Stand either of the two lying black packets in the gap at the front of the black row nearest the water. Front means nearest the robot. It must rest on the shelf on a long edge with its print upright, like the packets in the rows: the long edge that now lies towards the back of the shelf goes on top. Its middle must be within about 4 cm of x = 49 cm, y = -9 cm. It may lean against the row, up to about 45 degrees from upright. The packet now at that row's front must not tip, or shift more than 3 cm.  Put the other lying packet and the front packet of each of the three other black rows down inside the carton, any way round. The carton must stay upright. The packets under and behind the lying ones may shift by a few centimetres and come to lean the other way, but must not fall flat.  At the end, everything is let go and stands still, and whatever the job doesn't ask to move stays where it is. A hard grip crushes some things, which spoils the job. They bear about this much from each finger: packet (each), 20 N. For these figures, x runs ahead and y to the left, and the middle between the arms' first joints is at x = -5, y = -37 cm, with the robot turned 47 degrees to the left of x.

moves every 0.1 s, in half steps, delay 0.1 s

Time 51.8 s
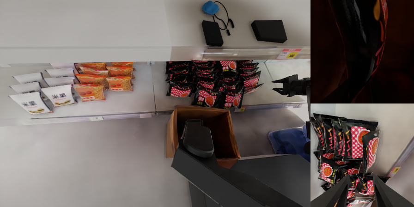C568 R685660347480585549533553422039e706637258 L562710289492599507501507400025e539596256

L502506496
L500504498
hold
hold
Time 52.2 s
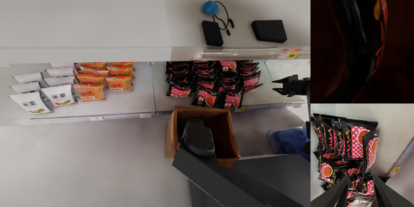C568 R685660347480585549533553422039e706637258 L562711289492599507500507400025e539597257

hold
hold
L500500498500500500526
L500498498500500500526
L500496498500500500515
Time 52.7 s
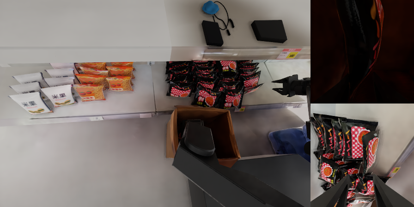C568 R685660347480585549533553422039e706637258 L562711289492599507500507400049e540597257

L500494498
L498476500
L498456500
L510412499
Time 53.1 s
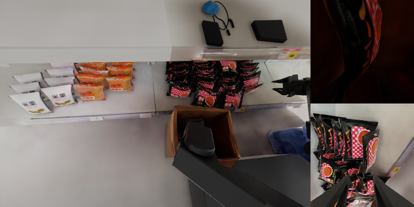C568 R685660347480585549533553422039e706637258 L564709288491599506499506400050e537594256

L502374500502500496500
L518348500507502489500
L534340499507502487500
L545340490507504487500
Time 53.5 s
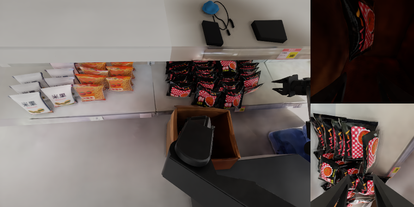C568 R685660347480585549533553422039e706637258 L564684286492600506500506400050e527580250

L543338492509504487500
L540346502511506487508
L537354517519506492508
L547378559533508493500
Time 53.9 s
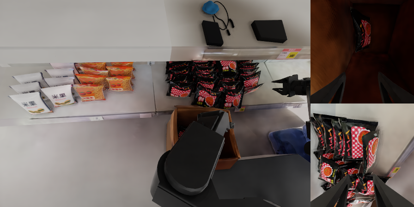C568 R685660347480585549533553422039e706637258 L571656286498599511499511401057e521567244

L556398592545512492500
L558428616543510494500
L567448627539512496500
L565484639527510494500
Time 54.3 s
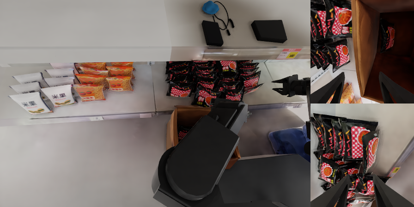C568 R685660347480585549533553422039e706637258 L582642306503592539490539408058e524564248

L549510645518506496500
L533532642510502501500
L534544628500500502500
L530576587484498504500
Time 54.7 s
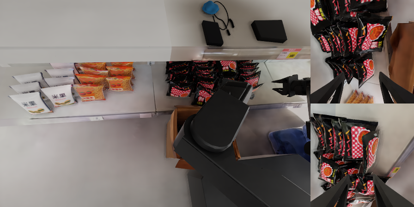C568 R685660347480585549533553422039e706637258 L594647332509589545485546412058e539569265

L524604548469496507500
L514618519461494510500
L511612513461492510500
L504574516475492508500
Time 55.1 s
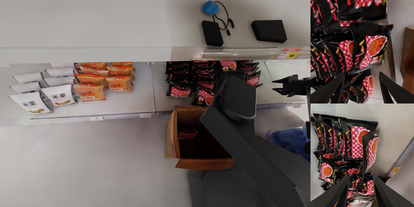C568 R685660347480585549533553422039e706637258 L601669337505598520482521404058e559575278

L494546518485492507500
L487518509494494503500
L475506510499494506500
L488500501
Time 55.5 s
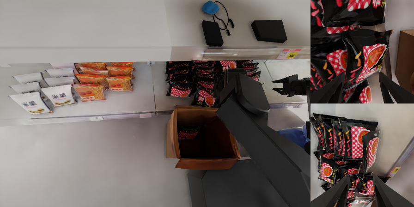C568 R685660347480585549533553422039e706637258 L603675339503599514484514402058e571579283

L488500501
L488500501
L490498501
L492500501
L496498502
hold
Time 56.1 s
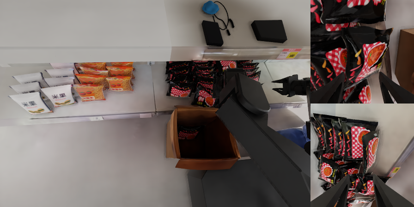C568 R685660347480585549533553422039e706637258 L602675339502599514484514402058e571579283

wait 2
L506504501502498498508
L510510501502498498508
L520518502
L522528500
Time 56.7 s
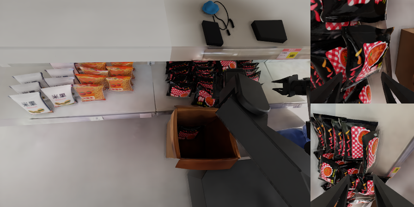C568 R685660347480585549533553422039e706637258 L601676339502599514486514402065e572580283

L520538502
L516542499
L504544496
L500542498
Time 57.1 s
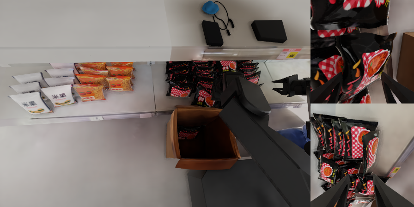C568 R685660347480585549533553422039e706637258 L603683339503599514485514402065e577584283

L504534498
L508526499
L508514501500500500495
L506506501500500500495
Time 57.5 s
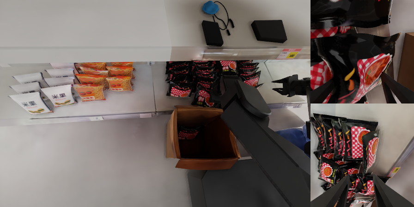C568 R685660347480585549533553422039e706637258 L603688338502599514486514402063e579587283

L508500503502500500493
L508500501502500500493
L510500499500502498493
L508498501500502498493
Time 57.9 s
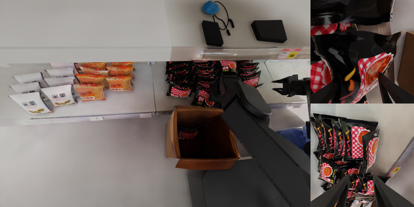C568 R685660347480585549533553422039e706637258 L602688339501599514486514402053e580587283

L508498501500500500493
L508496501500500500493
L506490497500500498493
L505482492500500498493
